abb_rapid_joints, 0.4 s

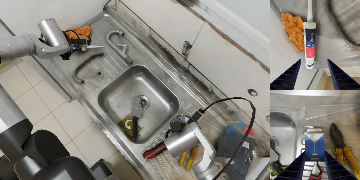R joints -85 -35 73 -91 -60 75 -15, 458 -14 59, 41 7 -91, 9 -100 -4, 43. L joints -33 112 -58 -92 -101 -49 -70, 295 670 122, 18 43 -88, -51 -72 -46, 67. Camera 197 30 925, 24 27 -93, 75 -67 0
T_ROB_R: MoveAbsJ [-84.6,-34.7,73.4,-91.4,-59.7,74.9,-14.7], vmax, fine, tool0;
T_ROB_R: g_MoveTo 43.3;
T_ROB_L: MoveAbsJ [-33.4,111.7,-57.5,-92.3,-100.9,-49.0,-69.7], vmax, fine, tool0;
T_ROB_L: g_MoveTo 67.0;

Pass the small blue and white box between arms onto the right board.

T_ROB_R: MoveAbsJ [-82.8,-32.2,75.3,-89.7,-55.6,74.6,-13.6], vmax, fine, tool0;
T_ROB_R: g_MoveTo 32.6;
T_ROB_L: MoveAbsJ [-31.4,110.0,-59.0,-88.1,-103.8,-45.0,-67.7], vmax, fine, tool0;
T_ROB_L: g_MoveTo 68.0;
